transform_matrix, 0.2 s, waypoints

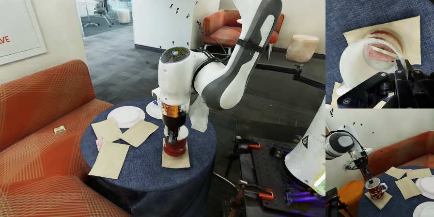R 440 -6 99, -1 -18 -98, 3 98 -18, 7. Camera 374 494 579, 18 -81 -56, -97 -22 2
matrix: -0.999 0.034 -0.007 0.440 0.035 0.984 -0.175 -0.006 0.001 -0.175 -0.985 0.099; gripper: 0.007

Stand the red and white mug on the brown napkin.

matrix: -0.999 0.033 -0.006 0.438 0.034 0.984 -0.176 -0.006 0.000 -0.176 -0.984 0.094; gripper: 0.000
